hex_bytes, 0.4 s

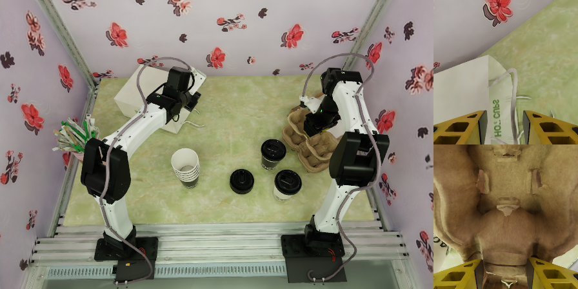R 341 802 525, -4 100 -3, 89 5 45, 34. L -98 746 664, 18 61 77, 82 35 -46, 30. Camera 965, 0 86 51, 100 0 0

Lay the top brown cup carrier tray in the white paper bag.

8018057F8800800800A817F980880780580D802AC5
